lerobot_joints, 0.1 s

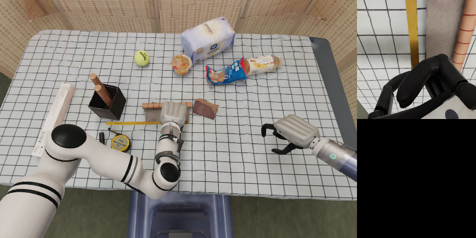R joints 46 -60 -31 -92 -88 70 26, 302 -293 120, -22 46 -86, 90 43 0, 46, tips -9 86 126, -20 126 145, -22 77 84, -37 81 73, -51 82 59. L joints -74 -114 -26 -90 3 85 69, 387 4 69, -1 -29 -96, 100 -4 0, 11, tips -5 95 115, 16 109 142, 16 79 82, 31 83 70, 47 86 60. Camera 142 7 739, 36 1 -93, 1 -100 -1
{"right_j1.pos": 45.8, "right_j2.pos": -60.4, "right_j3.pos": -30.9, "right_j4.pos": -92.2, "right_j5.pos": -87.5, "right_j6.pos": 70.4, "right_j7.pos": 26.2, "right_grip.pos": 45, "right_thumb_x.pos": -8.6, "right_thumb_y.pos": 86.4, "right_thumb_z.pos": 125.8, "right_index_x.pos": -20.2, "right_index_y.pos": 125.9, "right_index_z.pos": 145.4, "right_middle_x.pos": -21.6, "right_middle_y.pos": 76.9, "right_middle_z.pos": 84.5, "right_ring_x.pos": -37.2, "right_ring_y.pos": 81.5, "right_ring_z.pos": 73.1, "right_little_x.pos": -51.0, "right_little_y.pos": 81.7, "right_little_z.pos": 58.8, "left_j1.pos": -73.6, "left_j2.pos": -114.3, "left_j3.pos": -26.4, "left_j4.pos": -89.6, "left_j5.pos": 3.1, "left_j6.pos": 85.3, "left_j7.pos": 68.7, "left_grip.pos": 11, "left_thumb_x.pos": -5.0, "left_thumb_y.pos": 95.1, "left_thumb_z.pos": 115.1, "left_index_x.pos": 16.1, "left_index_y.pos": 109.0, "left_index_z.pos": 142.2, "left_middle_x.pos": 16.0, "left_middle_y.pos": 79.3, "left_middle_z.pos": 81.7, "left_ring_x.pos": 31.4, "left_ring_y.pos": 83.4, "left_ring_z.pos": 70.3, "left_little_x.pos": 47.1, "left_little_y.pos": 86.4, "left_little_z.pos": 59.8}

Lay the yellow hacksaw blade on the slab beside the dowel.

{"right_j1.pos": 45.8, "right_j2.pos": -60.4, "right_j3.pos": -30.9, "right_j4.pos": -92.2, "right_j5.pos": -87.5, "right_j6.pos": 70.4, "right_j7.pos": 26.2, "right_grip.pos": 50, "right_thumb_x.pos": -8.5, "right_thumb_y.pos": 86.9, "right_thumb_z.pos": 125.3, "right_index_x.pos": -20.2, "right_index_y.pos": 125.8, "right_index_z.pos": 145.4, "right_middle_x.pos": -21.6, "right_middle_y.pos": 76.9, "right_middle_z.pos": 84.5, "right_ring_x.pos": -37.2, "right_ring_y.pos": 81.5, "right_ring_z.pos": 73.1, "right_little_x.pos": -51.0, "right_little_y.pos": 81.7, "right_little_z.pos": 58.8, "left_j1.pos": -78.4, "left_j2.pos": -118.1, "left_j3.pos": -30.5, "left_j4.pos": -82.2, "left_j5.pos": 0.6, "left_j6.pos": 83.6, "left_j7.pos": 70.2, "left_grip.pos": 3, "left_thumb_x.pos": -5.0, "left_thumb_y.pos": 95.0, "left_thumb_z.pos": 115.3, "left_index_x.pos": 16.1, "left_index_y.pos": 109.0, "left_index_z.pos": 142.2, "left_middle_x.pos": 16.0, "left_middle_y.pos": 79.3, "left_middle_z.pos": 81.7, "left_ring_x.pos": 31.4, "left_ring_y.pos": 83.5, "left_ring_z.pos": 70.3, "left_little_x.pos": 47.1, "left_little_y.pos": 86.4, "left_little_z.pos": 59.8}
